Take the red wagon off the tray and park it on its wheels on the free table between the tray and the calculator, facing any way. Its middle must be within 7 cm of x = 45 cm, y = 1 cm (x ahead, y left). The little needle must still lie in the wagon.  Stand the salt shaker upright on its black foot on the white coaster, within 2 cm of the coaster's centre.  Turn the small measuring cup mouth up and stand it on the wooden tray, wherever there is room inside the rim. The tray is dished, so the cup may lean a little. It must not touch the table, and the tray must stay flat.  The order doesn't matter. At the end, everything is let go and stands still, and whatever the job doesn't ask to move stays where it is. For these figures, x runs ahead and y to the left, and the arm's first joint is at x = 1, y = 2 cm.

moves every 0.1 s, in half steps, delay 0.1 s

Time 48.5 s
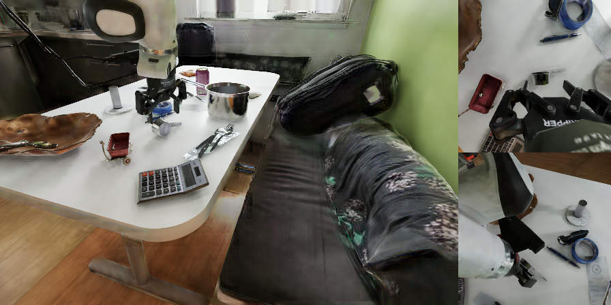C531 R453565409490597523569490571088e390426338

R488498498466508455500
R489502501466506455500
R495510503466506455500
R501518504465504453500
R507524504463504452500
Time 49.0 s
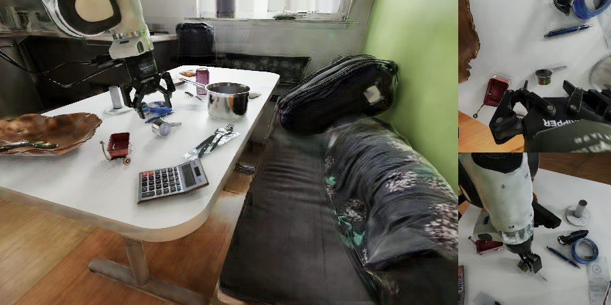C531 R448562409520598501569485571088e369428345

R509526503461504451500
R513528506459502453500
R519526513459502451500
R522524516461502453500
R524524516464500456500
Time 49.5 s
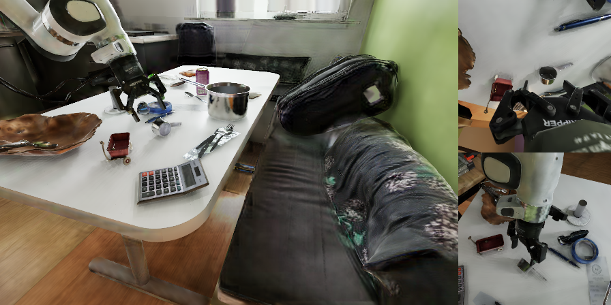C531 R446564408543589482566483573088e351438352

R524522516470500465500
R523518514475500473500
R522514511483500482500
R520510511487500489500
R516508509492500493500
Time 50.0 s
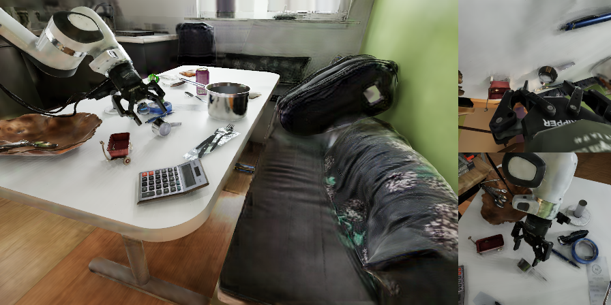C531 R447567408557577471564482575088e342451356

R512506508493500496500
R508508507492500497500
R506510508494498498500
R504510508
R505508504
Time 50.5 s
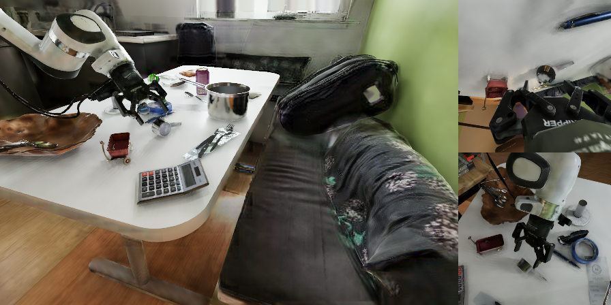C531 R448567409559575468563482576088e341454357

R502506501
hold
hold
R494500500
R494500500
